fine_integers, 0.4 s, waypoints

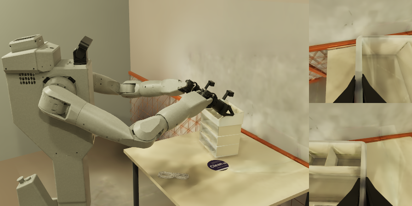R 891 21 270, 80 20 -57, 23 -97 -1, 8. L 841 239 263, 80 20 -56, 23 -97 -2, 8. Base. Camera 352 -1609 943, 6 94 -34, 100 -7 0
89117,2127,27015,-26625,-3080,-13992,842,84094,23935,26311,-26558,-2943,-14018,839,0,0,0

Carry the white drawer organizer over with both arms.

88461,3483,28260,-26374,-3843,-14031,0,82637,24800,27147,-26265,-3432,-14119,0,0,0,0
